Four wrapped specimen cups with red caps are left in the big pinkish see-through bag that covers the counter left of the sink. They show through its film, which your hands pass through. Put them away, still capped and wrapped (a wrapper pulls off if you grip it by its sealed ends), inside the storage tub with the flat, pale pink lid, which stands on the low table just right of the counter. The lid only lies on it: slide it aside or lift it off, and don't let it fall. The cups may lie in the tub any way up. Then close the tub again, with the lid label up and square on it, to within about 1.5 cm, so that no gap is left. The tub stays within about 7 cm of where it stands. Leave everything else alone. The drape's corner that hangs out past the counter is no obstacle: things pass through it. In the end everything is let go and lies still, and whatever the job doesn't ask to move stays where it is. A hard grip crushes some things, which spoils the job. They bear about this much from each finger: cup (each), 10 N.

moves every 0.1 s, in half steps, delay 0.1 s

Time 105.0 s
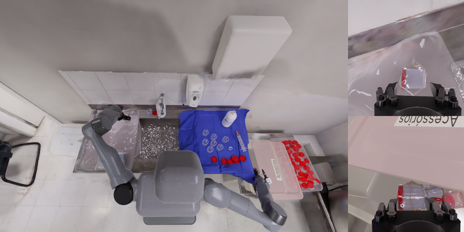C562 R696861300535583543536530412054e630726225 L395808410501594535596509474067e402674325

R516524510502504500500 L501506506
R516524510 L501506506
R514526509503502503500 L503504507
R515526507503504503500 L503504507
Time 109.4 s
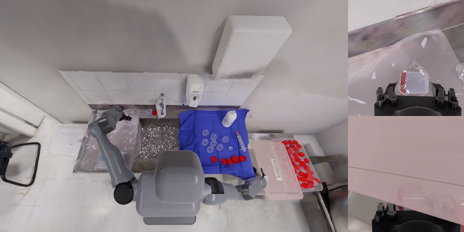C562 R710891308534583543531533411060e616768255 L394815413501594535596509474065e406679330

L500500500500500500495
L500500500500500500495
L500500500500500500495
L500500500500500500495
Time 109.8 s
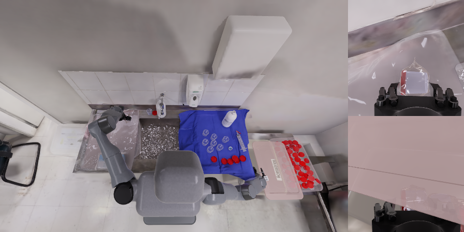C562 R710891308534583543531533411066e616768255 L394815413501594535596509474059e406679330

L500500500500500500495
L500500500500500500495
hold
hold
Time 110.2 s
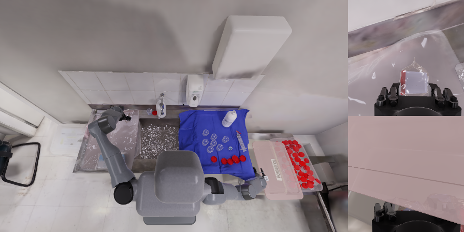C562 R710891307534583543531533411066e616768255 L394815413501594535596509474053e406679330

hold
hold
hold
hold
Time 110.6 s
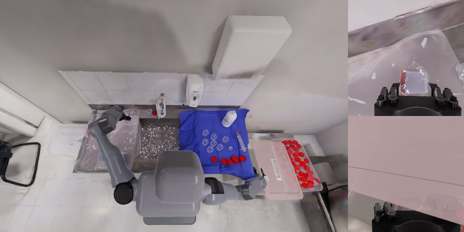C562 R710891307534583543531533411066e616768254 L394815413501594535596509474053e406679330

R495488497 L500492500
R489474493 L500484500
R487464487 L500476500
R485460484 L498474500
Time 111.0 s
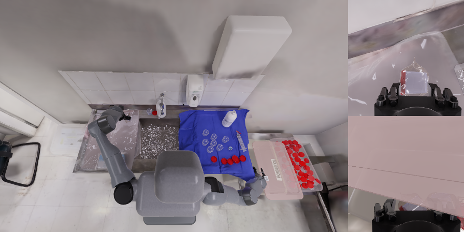C562 R709888307535583543530534411066e617766246 L395813413501594535596509474053e406678329

R479452483 L499470496
R476444480 L499466494
R471430475 L501456488498504498500
R465418474 L502450482498510498500
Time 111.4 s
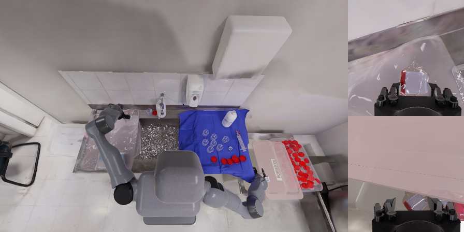C562 R704877305535583543530534411066e618758230 L395807412502594535596508473053e405673327

R456408470495492495500 L499442469500514498500
R446402465492486492500 L504438456499518496500
R451404464488476489500 L504440448499518494500
R461404465485468486500 L503442449501518494500
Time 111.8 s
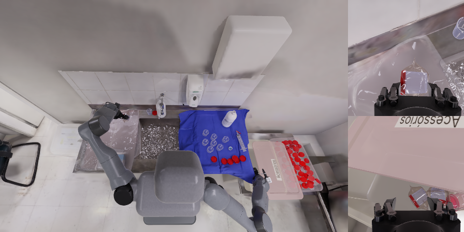C562 R696858301535583543538530412066e617743213 L396795406508594534592505462053e404664320

R476402468486474489500e500402453 L504446446501518496500
R485398474492482492500 L505444448501520496500
R488400461483478492500 L506442446501520494500
R490404443475474490500 L504440446501518494500
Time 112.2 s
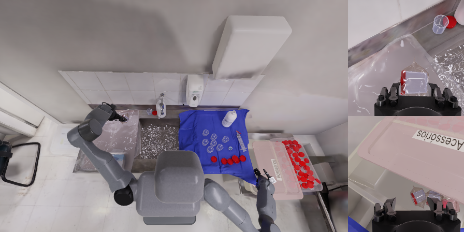C562 R691838296533584542555519419066e616725203 L397784395517593533586503449053e401655309

R492408433475472490500e492376482 L504442446501518494500
R489412428475470492500e490364492 L504442448503518495500
R488416417471468492500 L504442446504518493500
R489412420473468492500 L506442446504520493500
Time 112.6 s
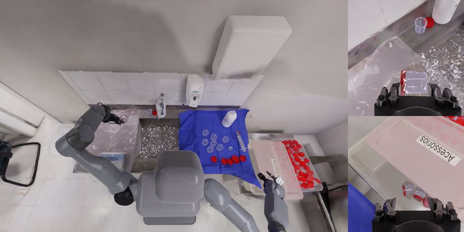C562 R687820285530589535572503431066e614703199 L398772385525592531577500437053e399647297

R493420429479476493500e473380510 L502448453503514497500
R495428438483484494500e476380523 L503454460502508498500
R494464456486490499500 L504474474
R501488478494498499500 L500492490
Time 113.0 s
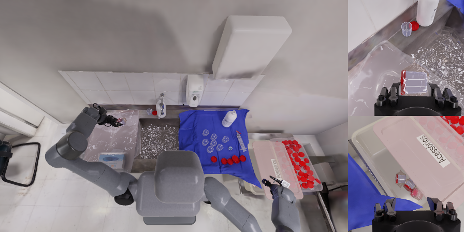C562 R685805273528592528582493444066e609683200 L399762376531590530571499430053e398642287

R501500494 L499500496
R503500497
hold
hold
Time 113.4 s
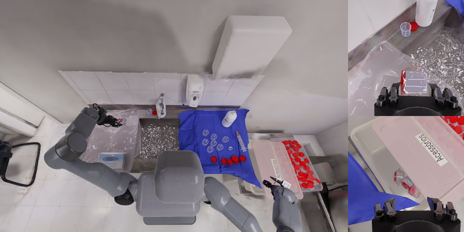C562 R685804272528592527583492444066e609680201 L399761375531590530571499430053e398642287

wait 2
L504504501e500500502
L510512508503506505500e506500510
L525526516506512512500e514500521
L544538522507518516500e521502533
L564548527508526518500e525504543
L582556528512532519500e532508550
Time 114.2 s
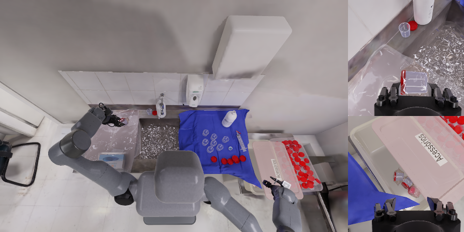C562 R685805272528592527582492444066e609680201 L404766380525591532563510423053e401642291

L606564528515536518500e538510558
L631568521515540514500e541514563
L657570511519546508500e545520565
L679570495520548502500e549524566
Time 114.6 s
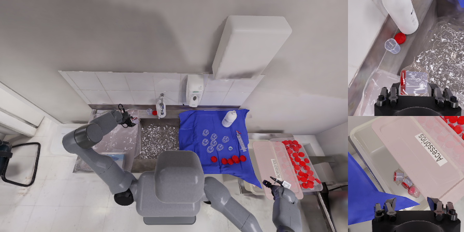C562 R685804272528592527582492444066e609680201 L426778387523589539538528412053e409644302

L701568471518548494500e550530569
L715562447517548487500e553536567
L722552422515548481500e553540565
L724538396510544474500e552542561
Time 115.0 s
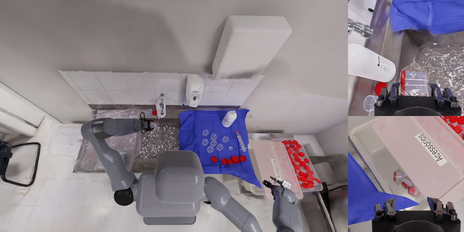C562 R685805272528592527582492444066e609680201 L467790382541581542509542410053e420650315

L713522380507540469500e549544554
L696508365503536466500e546546549
L672492362500530465500e544544543
L647482365497524467500e539540535
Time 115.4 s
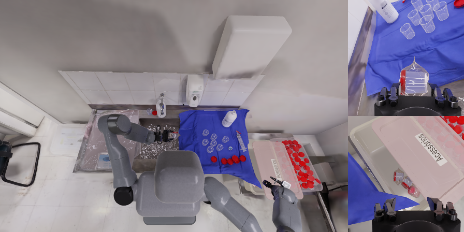C562 R685805272528592527582492444066e609680201 L509792360568566532494549413053e430658326

L620474377494520470500e534536530
L591474395493516476500e526530522
L564478424494510482500e519524516
L537486453494506488500e512516511
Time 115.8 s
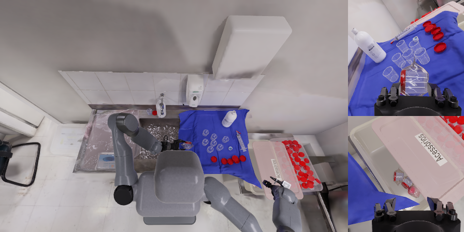C562 R685805272528592527582492444066e609680201 L532787338583551521492548412053e436664331

L515494481497502495500e505508505
L503500495
hold
hold
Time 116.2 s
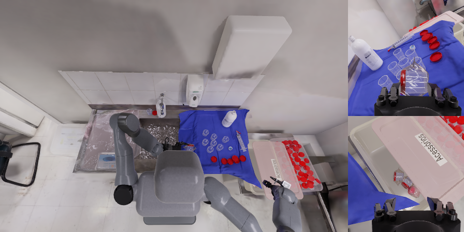C562 R685805272528592527582492444066e609680201 L535786334585549518492547412053e438666332

hold
R495500511502496500500e502502500
R484502546507486497500e507508504
R462504596513470497500e515516507
R427506646521454498500e522526511
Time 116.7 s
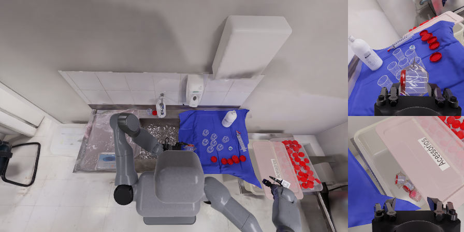C562 R684804277528591532586491449066e609681201 L535786333585549518492546412053e438666332

R396498680528442496500e528534514
R360486698531432497500e531538517
R315472705535420498500e534542522
R278456694539412499500e535544526
